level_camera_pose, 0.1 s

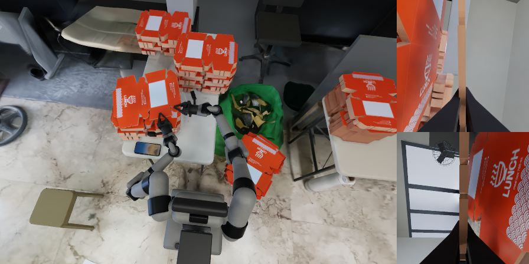R -112 976 596, -97 14 21, 17 97 16, 4. L -201 997 557, -39 -6 92, -17 -98 -14, 4. Camera 1244, 2 91 41, 100 -2 0
R472744399403514521517597516004 L450749389461494592483402486004

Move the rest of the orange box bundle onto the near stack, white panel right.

R473743399403515520519597517000 L451748390460491591482403483000
